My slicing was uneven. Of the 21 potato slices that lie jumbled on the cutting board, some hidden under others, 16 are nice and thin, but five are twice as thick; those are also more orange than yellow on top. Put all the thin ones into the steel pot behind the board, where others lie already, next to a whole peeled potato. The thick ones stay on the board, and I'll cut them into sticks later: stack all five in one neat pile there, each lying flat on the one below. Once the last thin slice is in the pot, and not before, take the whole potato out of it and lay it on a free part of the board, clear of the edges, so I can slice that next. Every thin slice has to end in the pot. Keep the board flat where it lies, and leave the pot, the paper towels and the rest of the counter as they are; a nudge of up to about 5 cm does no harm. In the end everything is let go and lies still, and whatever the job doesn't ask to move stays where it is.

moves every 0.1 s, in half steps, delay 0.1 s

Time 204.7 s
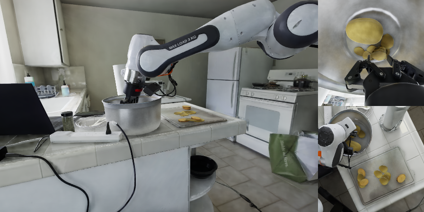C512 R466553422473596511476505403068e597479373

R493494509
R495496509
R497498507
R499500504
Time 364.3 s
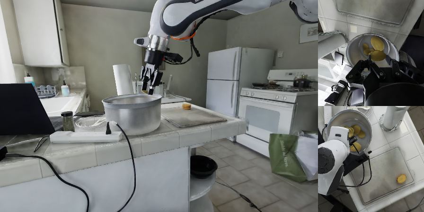C512 R488524424474596507552520417058e616454370

R427542501522456501490
R440532503520464499490
R439544501518466499490
R437550501518466499490
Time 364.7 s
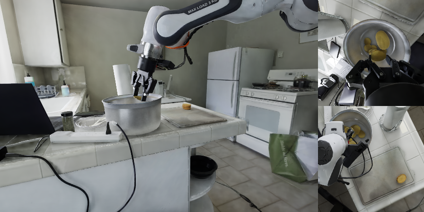C512 R480530423471595509565526429058e611460372

R439548501518468499490
R439550501516478500490
R445546500512486498490
R450538501510490499490
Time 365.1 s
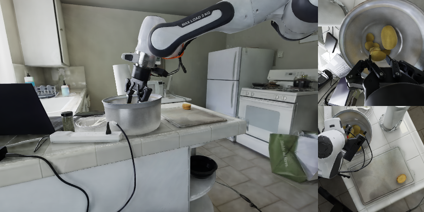C512 R473538421470595509572529438058e606465373

R456528505510492499490
R463522508510492499490
R467518507510494499490
R471516506510494497490
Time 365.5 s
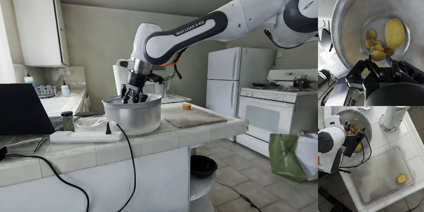C512 R469543420469595509573529438058e602471374

R475514506512494496490
R479512507512494496490
R481512505512494496490
R481512507510496497490
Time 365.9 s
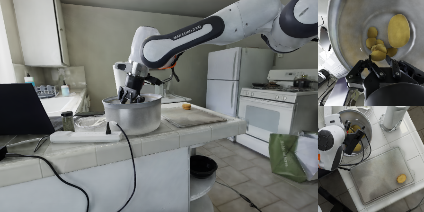C512 R466546420468595509573530439058e600474374

R483510507510496497490
R485506508512496496514
R487504508511496494512
R489500508511496494512
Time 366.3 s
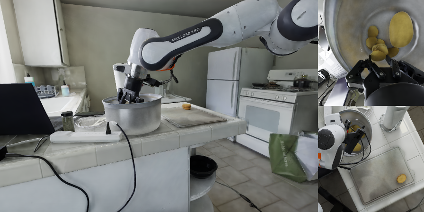C512 R465547420468594508573530439062e599475374

R491500505511496494500
R495500505509496495500
R496502503507496495500
R498502502506498497500
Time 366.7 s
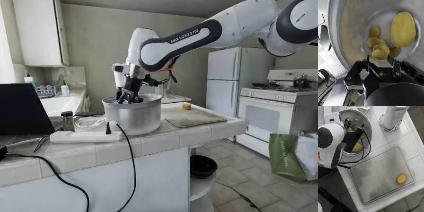C512 R464547420469595511574531441070e598477374

hold
hold
hold
hold
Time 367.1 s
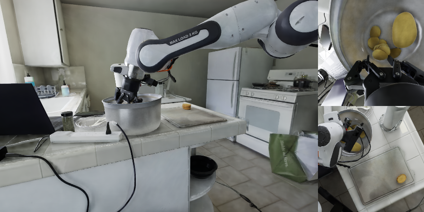C512 R464547421470594513575532442070e597478373

hold
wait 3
R510488501505490493512
R518476499514482488512
R520472501519472481511
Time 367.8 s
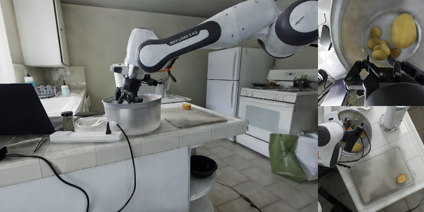C512 R464547421471595514576531444076e597478373

R520470497523468478500
R520474497525466476506
R520478501526464474506
R523482503526464472506
